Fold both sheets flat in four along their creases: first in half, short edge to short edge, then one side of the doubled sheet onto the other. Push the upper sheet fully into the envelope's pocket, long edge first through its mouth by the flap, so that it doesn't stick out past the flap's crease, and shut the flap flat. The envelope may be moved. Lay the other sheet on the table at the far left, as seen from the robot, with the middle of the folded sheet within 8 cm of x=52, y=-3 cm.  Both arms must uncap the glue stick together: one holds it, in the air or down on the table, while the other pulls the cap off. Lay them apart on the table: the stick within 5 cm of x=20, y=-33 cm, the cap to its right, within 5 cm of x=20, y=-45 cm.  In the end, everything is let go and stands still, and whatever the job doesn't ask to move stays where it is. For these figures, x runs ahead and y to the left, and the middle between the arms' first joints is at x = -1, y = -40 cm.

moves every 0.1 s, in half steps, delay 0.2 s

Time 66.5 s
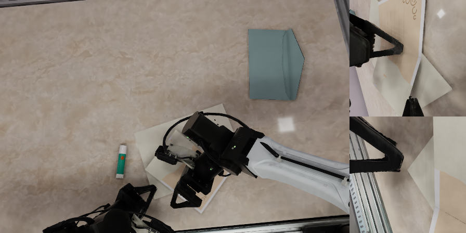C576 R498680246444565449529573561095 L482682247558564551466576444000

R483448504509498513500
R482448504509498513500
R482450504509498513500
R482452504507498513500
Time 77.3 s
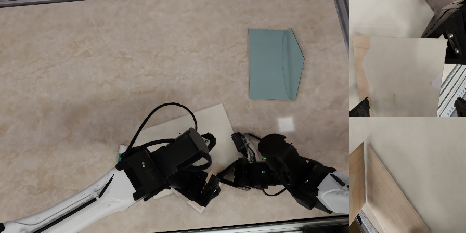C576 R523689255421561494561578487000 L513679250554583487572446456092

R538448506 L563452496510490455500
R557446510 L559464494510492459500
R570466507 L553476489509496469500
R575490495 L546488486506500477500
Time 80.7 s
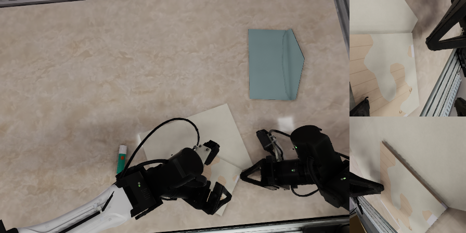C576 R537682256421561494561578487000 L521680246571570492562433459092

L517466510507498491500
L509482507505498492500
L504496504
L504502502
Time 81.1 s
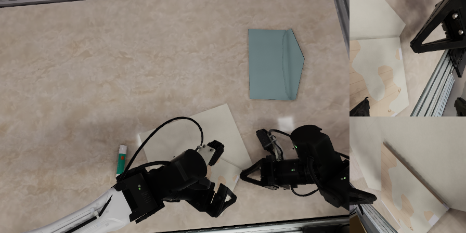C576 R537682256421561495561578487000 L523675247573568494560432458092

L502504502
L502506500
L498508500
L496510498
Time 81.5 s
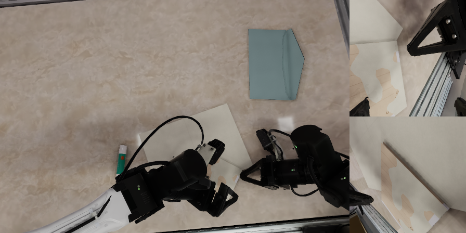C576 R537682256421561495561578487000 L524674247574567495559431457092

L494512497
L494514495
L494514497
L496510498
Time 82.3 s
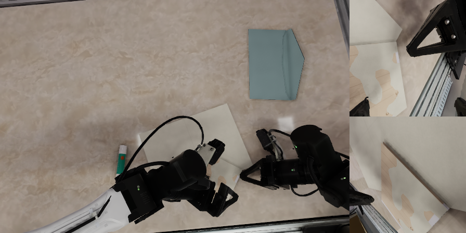C576 R537682256421561495561578487000 L524674247574567495559431457092

hold
L500496500
L500490500
L500464500
L502440500
L498414504502496500500
L495384510504492496500
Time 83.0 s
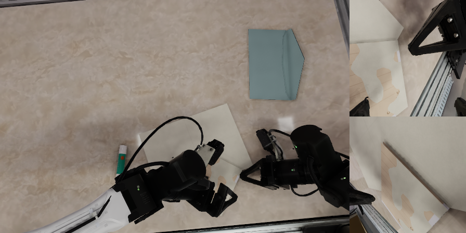C576 R537682256421561495561578487000 L523675247573568494560432458092

L478390516508480499500
L466410523510472501500
L467454527510468505500
L474492524507470509500
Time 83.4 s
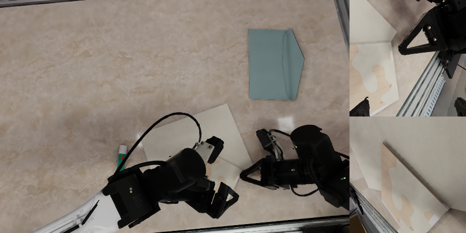C576 R537682256421561495561578487000 L521662248574567500562432460092

L494530518503478510500
L515544515501484508500
L533546515502490504500
L545552516502494504500
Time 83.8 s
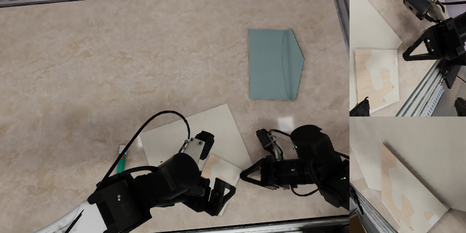C576 R537682256421561495561578487000 L519661251572569510567435465092

L542534518
L542506518507496495500
L539488514504496484500
L539486508500496476500
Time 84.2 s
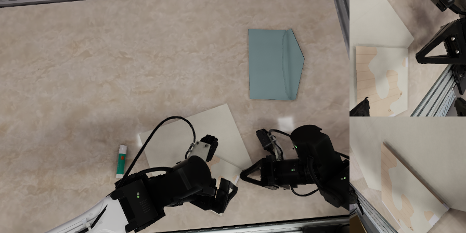C576 R537682256421561495561578487000 L523672251568573509571438467092

L538496502497496472500
L531512495493496471500
L523526490490498477500
L523528488492500479500
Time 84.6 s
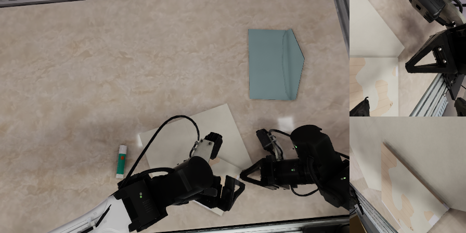C576 R537682256421561495561578487000 L526670252575565512565431469092

L527522491496500483500
L525522492497502488500
L523526492499502492500
L517532494499502494500
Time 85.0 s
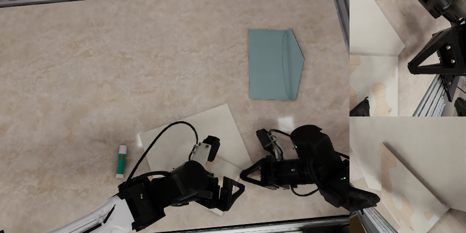C576 R537682256421561495561578487000 L528675251579561510561426472092

L513536495
L509538495
L506532497
L506526497
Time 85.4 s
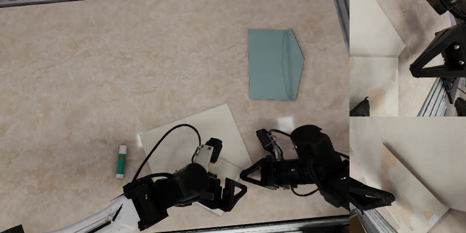C576 R537682256421561495561578487000 L530679250580559510560425472092

L503528494
L501534494
L497534492
L495536491497502506500
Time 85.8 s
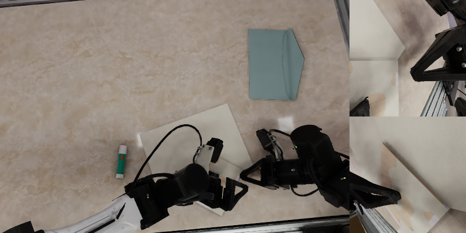C576 R537682256421561495561578487000 L531679251582556511557423471092

L493534491495502508500
L493530491495502508500
L493512491495502508500
L493492491495502508500
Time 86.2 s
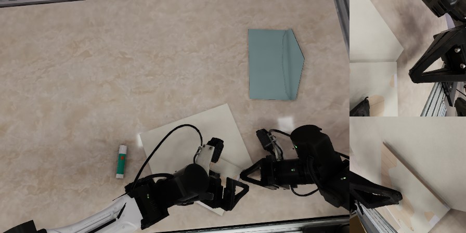C576 R537682256421561495561578487000 L531679251582556511556423471092

L493476491495502508500
L493458491495500508500
L495458491495500506500
L501458494
L508458499
L512460501
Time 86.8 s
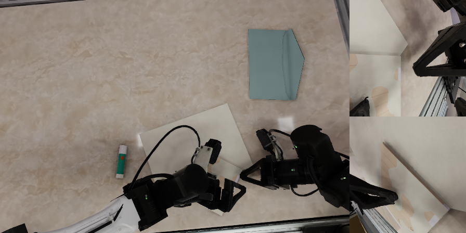C576 R537682256421561495561578487000 L529679249579560510560425473092

L514458503
L514456503503502494500
L514458503503502494500
L510468503503502494500
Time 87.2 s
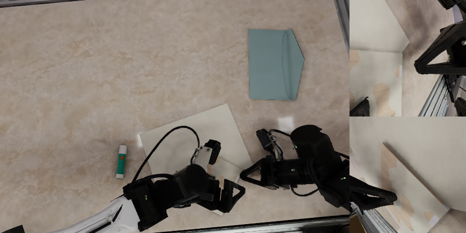C576 R537682256421561495561578487000 L529678249579561509561425473092

L504486500
L498504498
L496512496
L496512498
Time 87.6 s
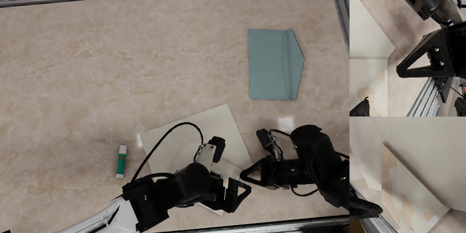C576 R537682256421561495561578487000 L531672250581558510558423472092

L498512498
L498510498
L498510500
L498510500
L498510500
L498510500
L498510500
L498510500
L498510500
L498510500
L498510500
L498510500
L498510500
R496498498500502496514 L490508501500498502500
R494496497499506492508 L483506504
R488490495498512480520 L463500510500492502500
R485484492495516469511 L450490519502488498500
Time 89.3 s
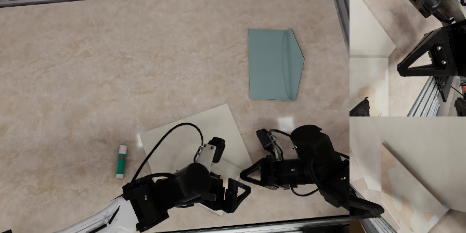C576 R537682256422562495562577487011 L530674249580559509559424473092

R483482490494520461528 L431472527502484496500
R491490489493526453519 L423446545507478489500
R505504490492524459512 L441440546507480489500
R513512489490526455519 L441440546509480487500
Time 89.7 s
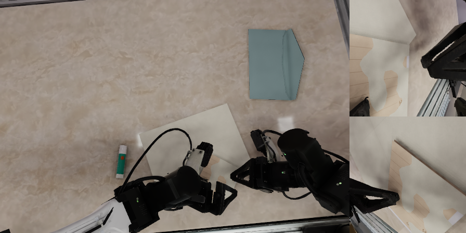C576 R531678255430571498571569485038 L520679249577563510563426476092

R513516489491528453519 L439444544509480489500
R513514491492524459513 L444454537507482491500
R507514487492524457519 L438450542507480491500
R513518489491526453518 L435448544507478489500
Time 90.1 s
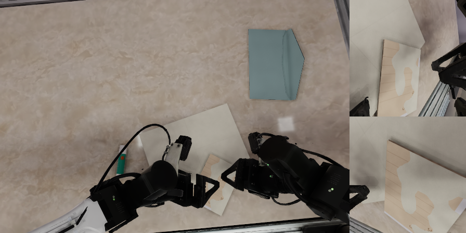C576 R528677253443582502580556477057 L510676253576563516564426481092

R515516491492522459512 L442458537507482491500
R511516489492522457516 L434456540507480491500
R517520488493524453516 L433454544507478491500
R517518488494522457510 L442460535507482491500
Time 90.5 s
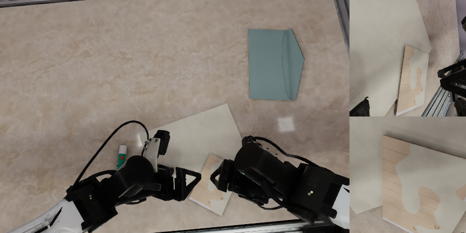C576 R526678252456590503585543469080 L501674257576562522565426485092

R515522485494520457506 L436458538507480491500
R523526486496522455505 L430460537507480493500
R523522490496518461500 L441466530505484492500
R523526490497516468500 L439464532505484492500
